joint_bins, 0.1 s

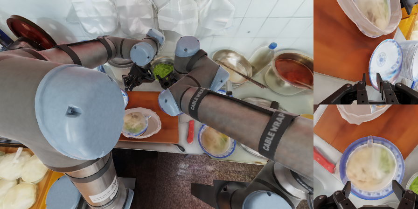R joints -46 -99 -115 -55 90 -85, 450 -54 116, 2 1 -100, 77 64 2, 88. L joints -99 -114 -97 -85 116 -229, 483 208 103, -32 49 -81, -44 68 59, 26. Camera 73 0 744, 45 7 -89, 8 -100 -4

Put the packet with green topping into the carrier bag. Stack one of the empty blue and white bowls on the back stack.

128 128 128 128 128 128 255 128 128 128 128 128 128 77
